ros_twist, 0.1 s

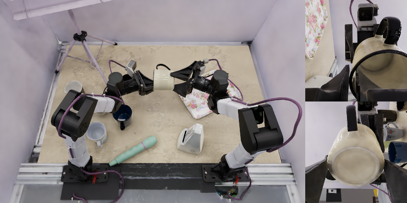R 343 -73 225, 44 90 -1, -3 0 -100, 86. L 350 -11 182, 38 -92 -3, 1 -3 100, 7. Camera -152 18 966, 47 -1 -88, 0 -100 0

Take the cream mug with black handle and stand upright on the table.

right_twist: {linear: {x: -0.004, y: -0.034, z: -0.004}, angular: {x: -0.28, y: -0.03, z: -0.03}}
right_gripper: {position: 0.086}
left_twist: {linear: {x: 0.020, y: 0.093, z: -0.005}, angular: {x: 0.65, y: -0.01, z: 0.09}}
left_gripper: {position: 0.000}
